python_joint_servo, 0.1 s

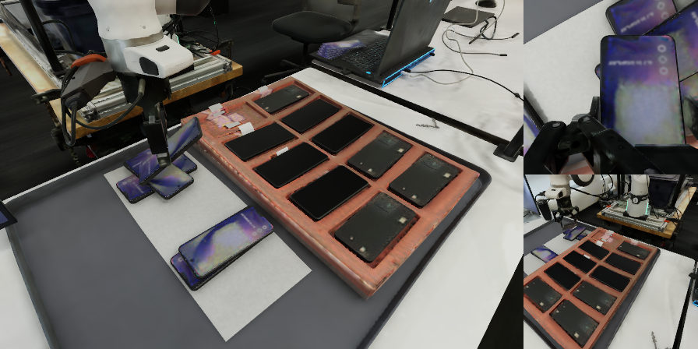R joints -31 13 -2 -141 4 159 -93, 423 -270 94, 8 -4 -100, -84 53 -8, 75. Camera 858 -480 466, -47 54 -69, 74 67 2
arm.servo_j([-0.537, 0.225, -0.028, -2.466, 0.077, 2.779, -1.626])
arm.gripper.move(0.075)

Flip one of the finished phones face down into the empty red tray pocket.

arm.servo_j([-0.738, 0.225, 0.154, -2.425, 0.523, 2.693, -2.005])
arm.gripper.move(0.044)
